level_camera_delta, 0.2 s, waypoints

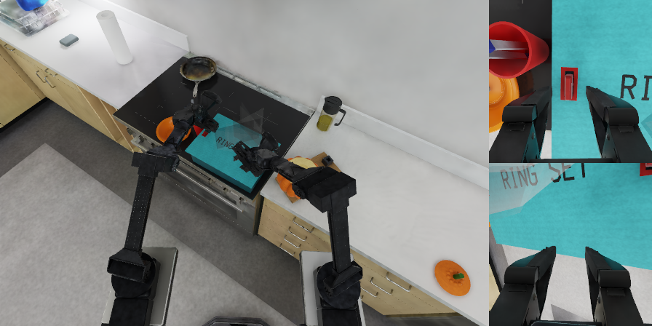R -15 916 548, -35 85 40, 63 52 -57, 31. L -169 943 743, 9 93 35, 86 10 -50, 37. Camera 1082, 1 86 51, 100 -1 0

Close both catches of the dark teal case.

R552497523478487478501 L500496502501500499499
